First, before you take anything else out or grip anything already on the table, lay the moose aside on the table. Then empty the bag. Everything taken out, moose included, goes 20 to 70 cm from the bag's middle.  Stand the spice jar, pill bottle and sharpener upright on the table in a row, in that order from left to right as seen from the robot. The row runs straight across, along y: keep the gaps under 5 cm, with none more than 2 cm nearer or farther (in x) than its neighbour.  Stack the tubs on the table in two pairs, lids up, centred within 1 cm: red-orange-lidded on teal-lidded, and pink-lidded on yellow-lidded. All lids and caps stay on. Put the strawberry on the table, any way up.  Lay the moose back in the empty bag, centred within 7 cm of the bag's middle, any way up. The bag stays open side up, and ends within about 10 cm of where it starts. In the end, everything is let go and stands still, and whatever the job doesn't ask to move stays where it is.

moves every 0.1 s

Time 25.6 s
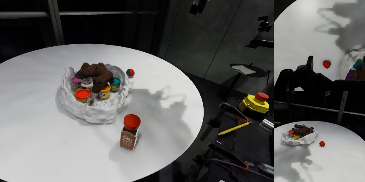C536 R553509378497600506446503416084e639411294

R488506501500498500492
R475512502500496500492
R463519501499494500495
R454523501499493499500
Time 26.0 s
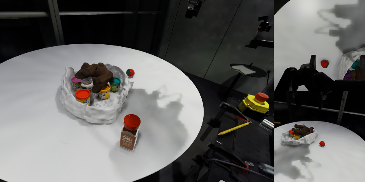C536 R550512377497600506448504415076e637411296

R450525500499492499500
R460518502499495500500
R460518502498495500500
R459518501498494501500
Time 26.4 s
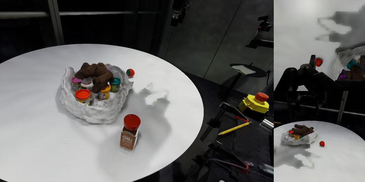C536 R538519376499600505454504411076e627412303

R454520500498493501500
R460517500499494501500
R458519500499493500500
R456520500498493501500
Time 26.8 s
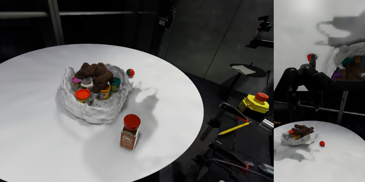C536 R528525375499600505459504409076e618413308

R452521500498492501500
R459517501498493501500
R458519501498493500500
R456520501498492500500
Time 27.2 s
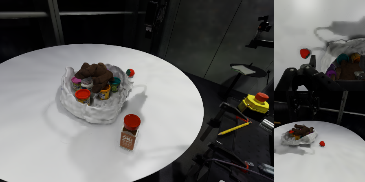C536 R518531374500600504465503407076e610416313

R452522500498491501500
R459519500499493501500
R457520500499493501500
R456521500499492501500
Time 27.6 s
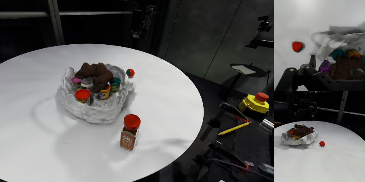C536 R508537373500600503470503405076e601420317

R452522500499491501500
R459518502499493501500
R458520502499492500500
R456521502499492500500
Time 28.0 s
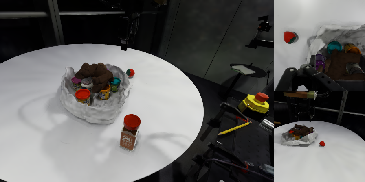C536 R497543372499600502476502403076e593425321

R452523501499491500500
R462518502499493500500
R464518502499493499500
R467516503499493499500
